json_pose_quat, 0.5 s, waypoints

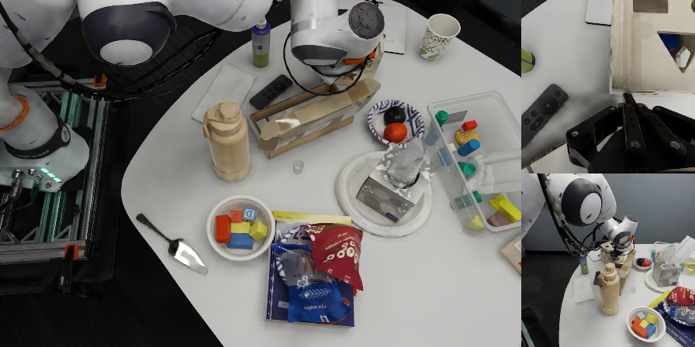R 712 217 77, 5 43 -90, 99 -13 -1, 0. Camera 468 -476 909, 3 43 -90, 100 -6 0
{"arm": {"position": [0.712, 0.217, 0.077], "rotation": [0.149, -0.732, -0.644, -0.165], "gripper": 0.000}}

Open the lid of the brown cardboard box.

{"arm": {"position": [0.703, 0.226, 0.079], "rotation": [0.143, -0.734, -0.643, -0.163]}}
